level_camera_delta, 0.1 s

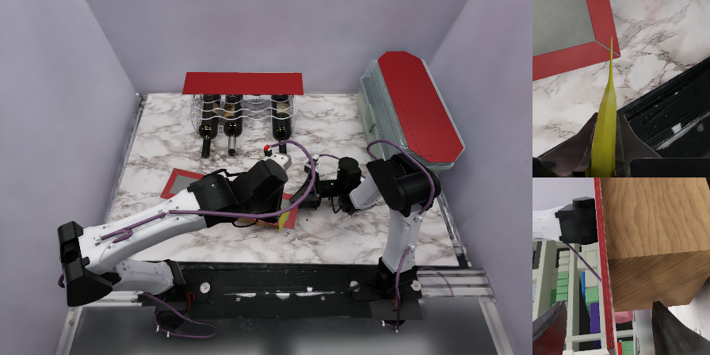R 87 783 354, -99 9 -5, 9 100 -1, 49. L 29 649 268, 48 77 41, 85 -30 -42, 7. Camera 852, 0 87 49, 100 0 0

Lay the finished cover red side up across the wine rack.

R505501495500502500501 L500500500500500500493
